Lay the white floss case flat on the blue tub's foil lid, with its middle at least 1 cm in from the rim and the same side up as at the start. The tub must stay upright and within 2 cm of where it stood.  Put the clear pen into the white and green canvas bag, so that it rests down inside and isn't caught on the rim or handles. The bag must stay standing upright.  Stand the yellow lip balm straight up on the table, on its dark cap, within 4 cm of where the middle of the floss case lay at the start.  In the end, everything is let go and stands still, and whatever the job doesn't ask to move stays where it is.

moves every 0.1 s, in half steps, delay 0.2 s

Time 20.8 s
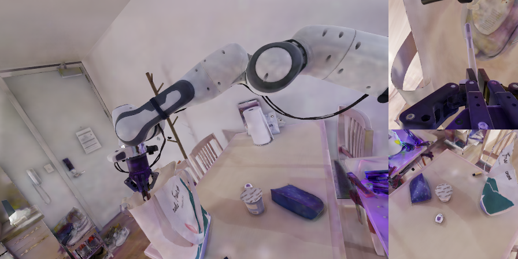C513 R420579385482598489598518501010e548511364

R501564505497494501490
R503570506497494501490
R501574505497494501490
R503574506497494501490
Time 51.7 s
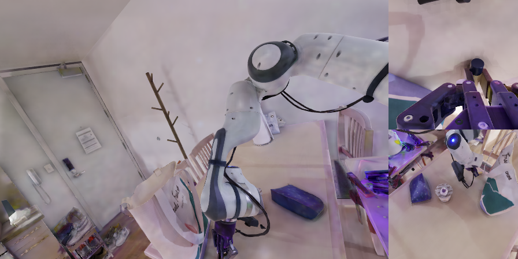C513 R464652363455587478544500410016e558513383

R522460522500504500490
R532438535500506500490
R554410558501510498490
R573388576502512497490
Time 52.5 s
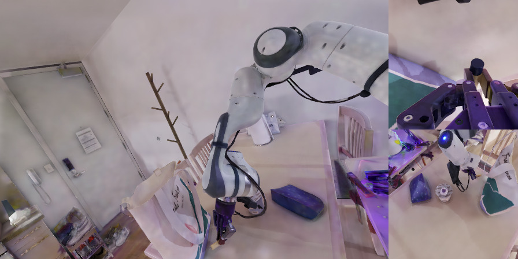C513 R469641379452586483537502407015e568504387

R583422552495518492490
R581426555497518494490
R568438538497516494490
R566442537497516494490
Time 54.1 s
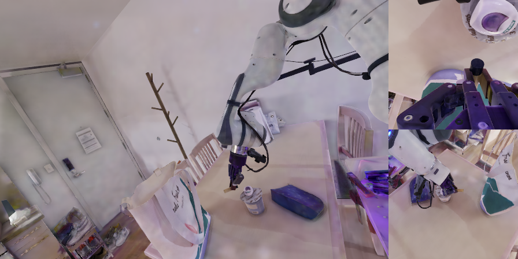C513 R498621419450587495511501401015e594484385

R555504549497512498490
R554512558497514498490
R541510545497512501490
R535524546497512501490
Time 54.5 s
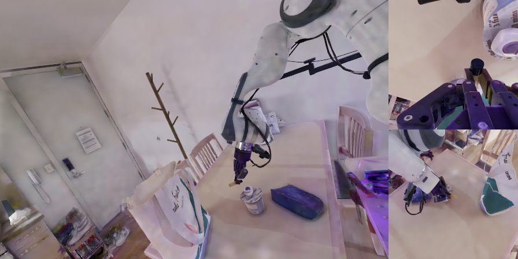C513 R506623428451587499505501400015e597485387

R530536548496514502490
R531548558497516501490
R523540548499514502490
R519550546499514502490
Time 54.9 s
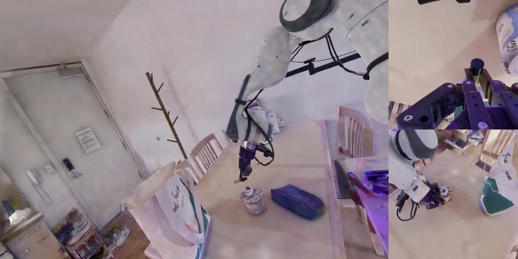C513 R512627435452588501500501400015e600487392

R517558542499514502490
R517564542499514502490
R510550534499512502490
R507548527501510503490
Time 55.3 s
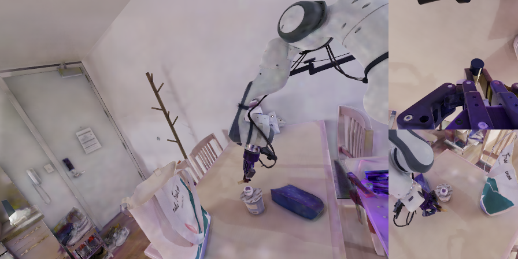C513 R517636442452587503494500400015e602494399

R505540524501510503490
R500534519501508503490
R497528517501508503490
R495518513
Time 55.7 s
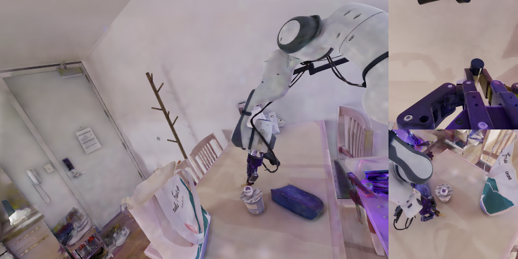C513 R519644446451587505490500401015e604503406

R494512510
R493508508
R494506506
R495506504
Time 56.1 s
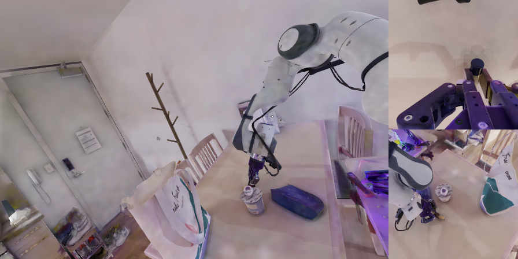C513 R519649447451587506487500401015e605508409

R495506504
R495504504
R495500504
R496500502
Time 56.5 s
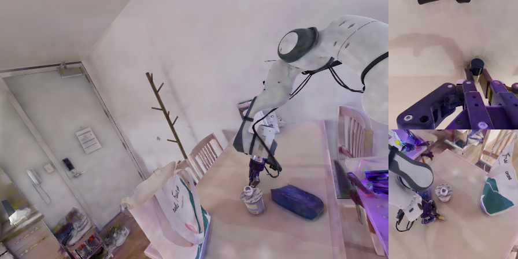C513 R519652447451587506487500401015e605511411

hold
hold
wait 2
R498500499500500500518
R498500499500500500518
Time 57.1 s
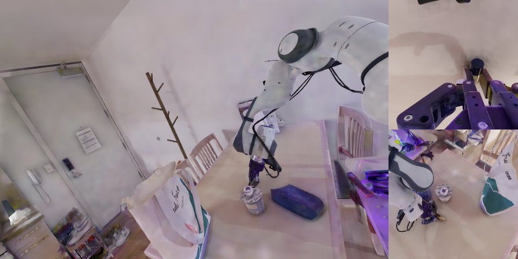C513 R519652448451587507487500401015e605511411

R498500499500500500518
R500498500500500500509
R499494502
R501492503
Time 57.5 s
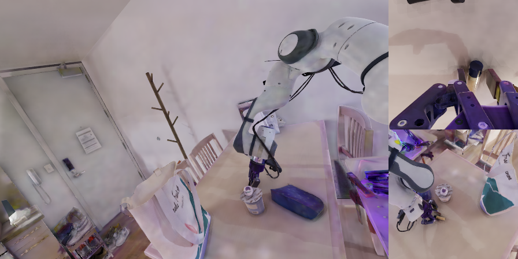C513 R519653447451587506487500401033e605512412

R499492502
R500494500
R501494498
R501494498
R501494498
R501494498498500492500
R501494498498500485500
R498494499496502472500
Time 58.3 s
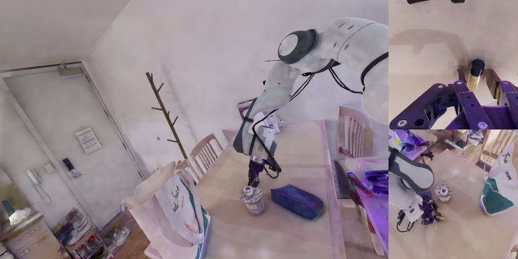C513 R519652448450587507487500401033e605512412

R500500500500500500500
R500500500
R499496502
hold
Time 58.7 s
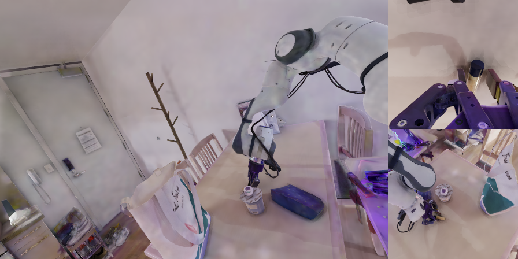C513 R518652447452588506489501401033e602510410

hold
hold
R501504498
R501504498
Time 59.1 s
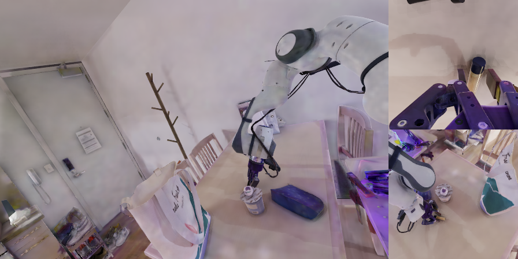C513 R518652448452587507489501401033e603510410

R501500498500500500515
R502494497500500500515
R502488497499500495512
R502480497497500489500
R501474498494502478500
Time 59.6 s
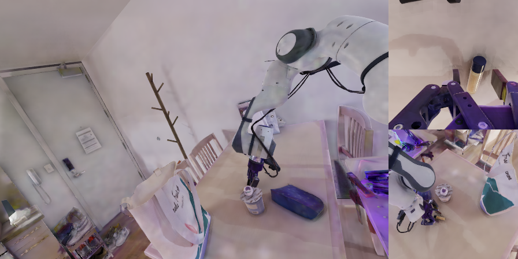C513 R518652448452587507488501401047e602510410

R496466500493504468500
R486456504492506458500
R476446505492506451500
R475450506492508447500
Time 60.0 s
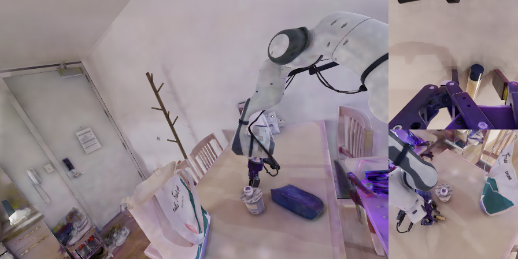C513 R520653447461592503489499401048e591505403

R481458509491510444500
R487470513492510442500
R493478519492510442500
R492486525493510440500
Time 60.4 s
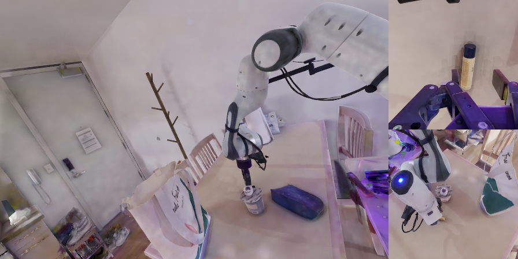C513 R516647446485599498489497401048e570499384

R488492528496510440500
R483496529497510438500
R480498530499508439500
R476498532500508437500
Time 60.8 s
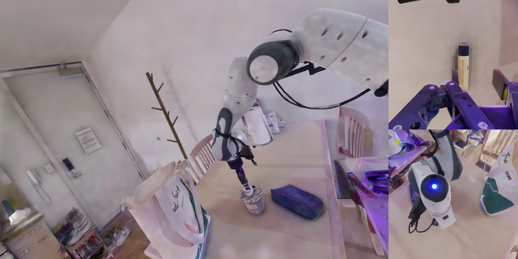C513 R516644445513599492486494401048e560503377

R475498534502508438500
R475498534504506442500
R476500532506504447500
R480500530508504458500
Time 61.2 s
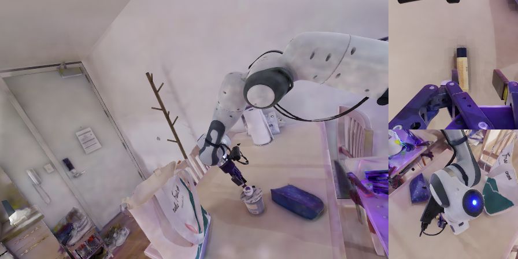C513 R515644446539591486482493402048e553517378

R481500528509504468500
R484496528509504480500
R487488525510504487500
R489484522510502492500
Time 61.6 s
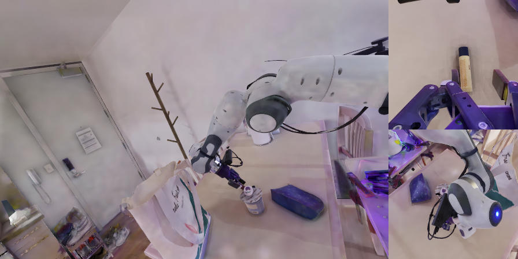C513 R513646447555582485481495402048e549532380

R492478518510504492500
R492478514510504492500
R488482512508502495500
R490488508506500497500
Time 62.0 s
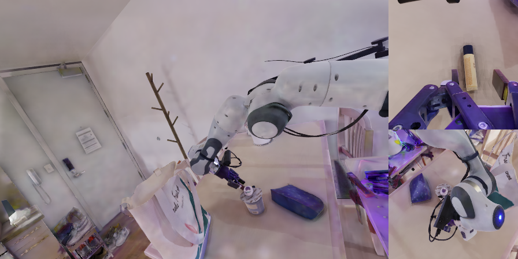C513 R513646448557581485480496402048e548537382

R492494505
hold
hold
hold
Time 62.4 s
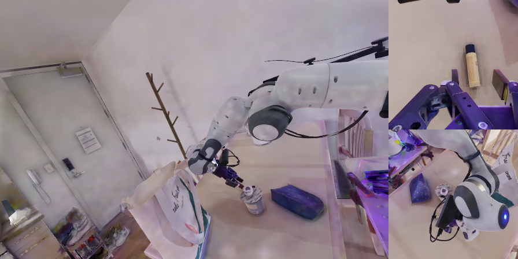C513 R512644450559580487479500402048e548539382

hold
hold
hold
hold
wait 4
